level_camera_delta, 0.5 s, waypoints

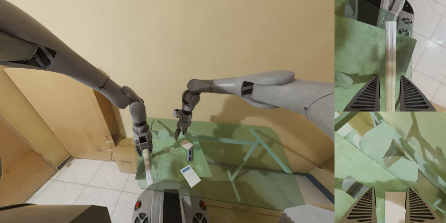R 97 535 540, -9 99 12, 78 0 62, 74. L -136 538 392, 0 100 1, -95 0 -32, 49. Base. Camera 602, 0 51 86, 100 0 0

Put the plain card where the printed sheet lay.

R537504475492500495501 L500500500500500500501 B500500500
